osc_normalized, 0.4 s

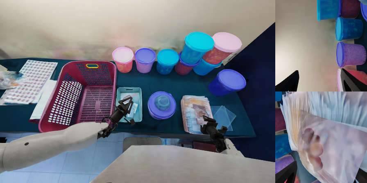R 292 -439 128, 76 -7 -65, -64 5 -76, 70. L 368 100 349, 76 -64 -1, -1 0 -100, 60. Base. Head 0 63. Camera 160 59 894, 44 0 -90, 0 -100 0

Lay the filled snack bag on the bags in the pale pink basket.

[-0.355, 0.044, 0.124, 0.024, 0.015, -0.013, -0.56, 0.000, 0.000, 0.000, 0.000, 0.000, 0.000, -0.33, 0.000, 0.000, 0.000, 0.000, 0.000]
